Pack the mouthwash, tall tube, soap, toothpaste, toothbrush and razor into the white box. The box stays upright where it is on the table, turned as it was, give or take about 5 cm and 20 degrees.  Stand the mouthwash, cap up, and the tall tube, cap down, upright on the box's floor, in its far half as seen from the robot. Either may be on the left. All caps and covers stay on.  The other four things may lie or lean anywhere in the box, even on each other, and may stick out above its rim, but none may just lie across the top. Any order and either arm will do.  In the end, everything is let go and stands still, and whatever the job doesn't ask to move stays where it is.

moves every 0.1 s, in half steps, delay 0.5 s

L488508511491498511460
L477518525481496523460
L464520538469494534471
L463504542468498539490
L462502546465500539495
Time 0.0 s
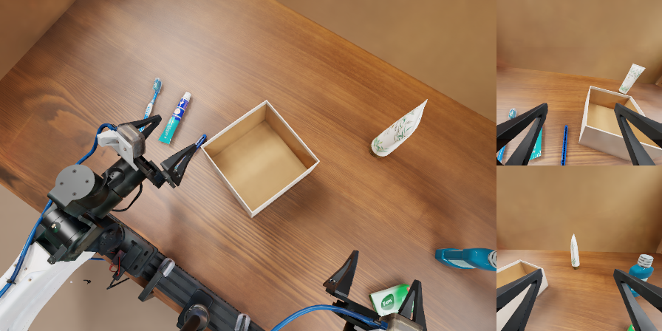C575 R556633245546499589589502454100 L465643306566510574574480436100

L462502549464500541500
L461504554464500541500
L459502559465498539500
L452506564464492538500
L446508569463488539500
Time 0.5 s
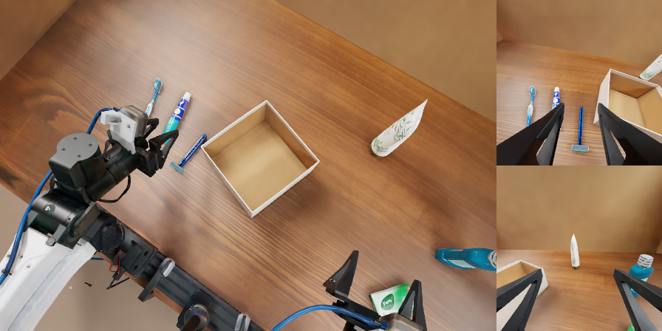C575 R556633245546499589589502454100 L457653313553543573584482449051

L442512571460486540500
L439512574461484538500
L445514571465484533500
L448518566469484529500
L459522557479488522500
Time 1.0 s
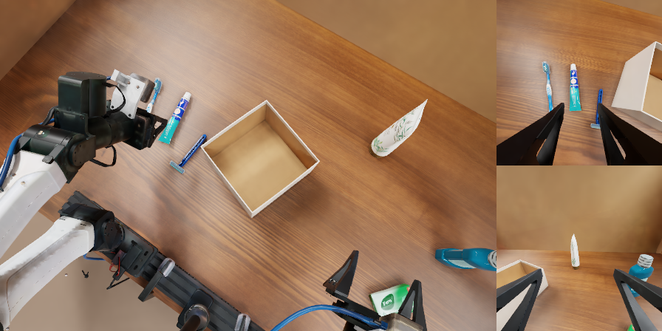C575 R556633245546499589589502454100 L449659320536577552589487457051

L468528549486490517500
L479516532494492511500
L487502523501494506500
L490490518506496502500
L492488519506496502500
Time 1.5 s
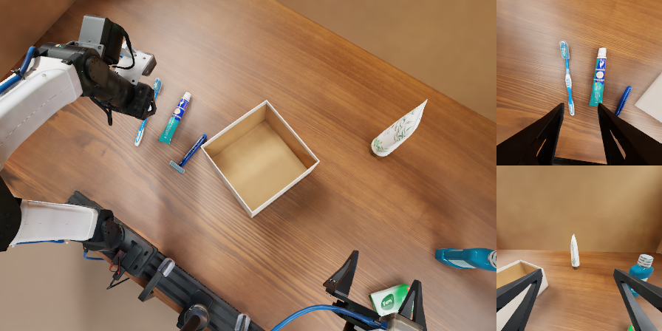C575 R556633245546499589589502454100 L439668332510598519595496470051

L493488518504496501500
L493488518504496501500
L496490515
L496496507
hold
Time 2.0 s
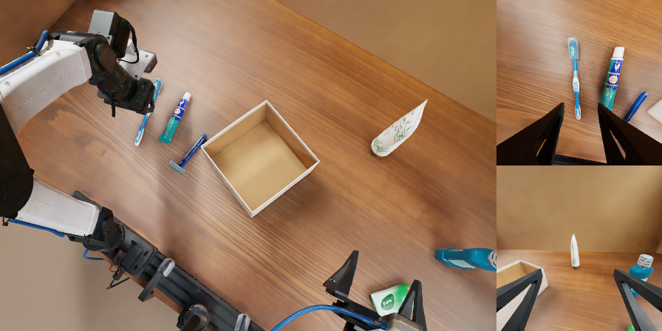C575 R556633245546499589589502454100 L437672334505599513596499472051

hold
hold
hold
hold
L499526507500498500490
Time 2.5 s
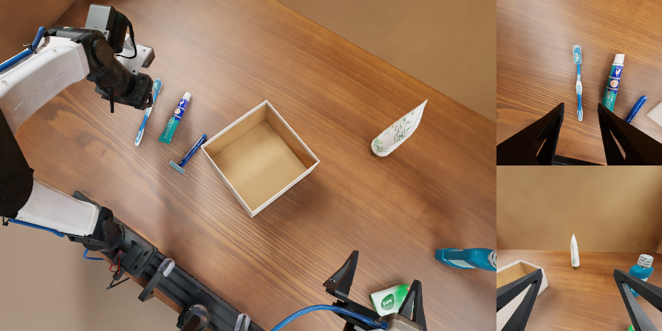C575 R556633245546499589589502454100 L436670336504599515596500473051

L500552513500496500490
L498578512500496500495
L497594495494496501500
L495586481492496501500
L496570479492498501500
L496542479493498502500
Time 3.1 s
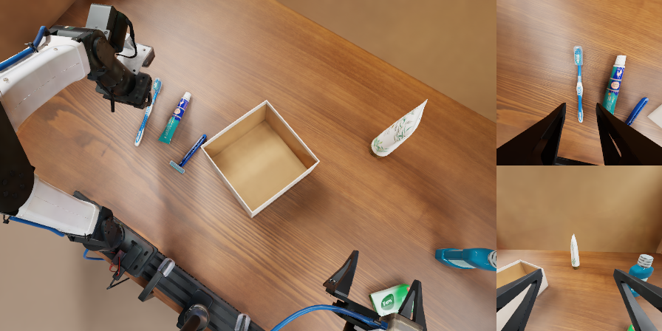C575 R556633245546499589589502454100 L436671337504599515596500473046

L497526482
L497516482
L500514482
L500514482
L500514482
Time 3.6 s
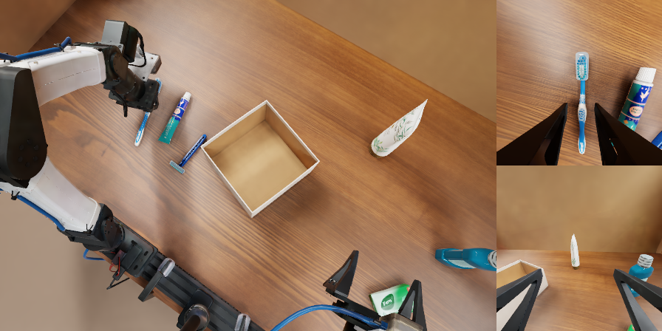C575 R556633245546499589589502454100 L436685342504598517597500476042

L499512486
L499506492
L501504496
hold
hold
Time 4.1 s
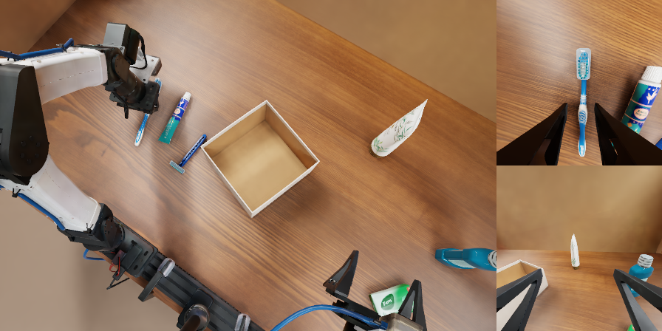C575 R556633245546499589589502454100 L436687341503599516597501477042

hold
hold
L501500498500502500460
L500500500500502500460
L498500499500500500484
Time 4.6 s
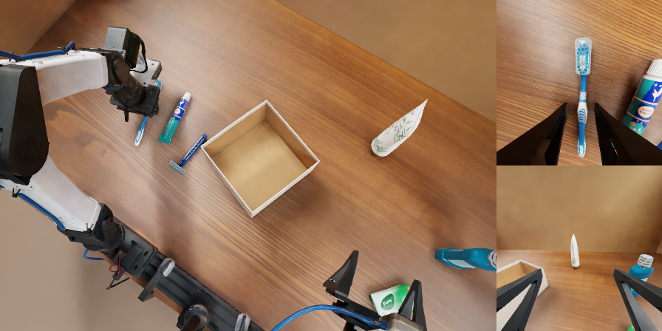C575 R556633245546499589589502454100 L435688339503599515597501477042

L498500499500500500491
L498500499500500500491
L498500499500500500491
L500472497
L501446498500502500491
L525408492503516500491
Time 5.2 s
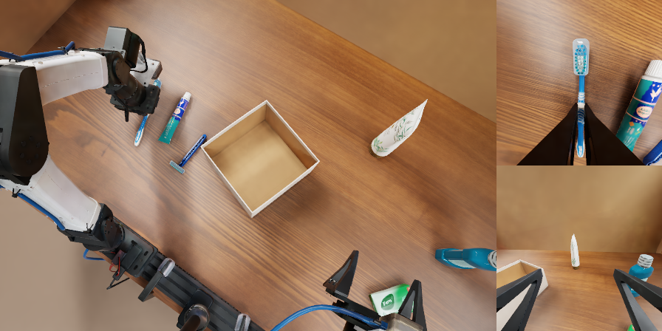C575 R556633245546499589589502454100 L436688339504599515597500477011

L550376502511530496491
L583368503519546492491
L606378494519558490491
L616398476513566490491
L619406468509570489491
L622414465509570486491
L626416463510570485491
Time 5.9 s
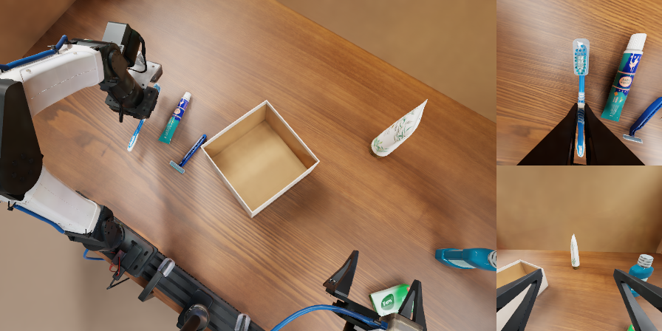C575 R556633245546499589589502454100 L438678332502600507595500469011

L628424457507572485491
L629430453504572485491
L629444450501572486491
L628460447500572487491
L625478442496574489491
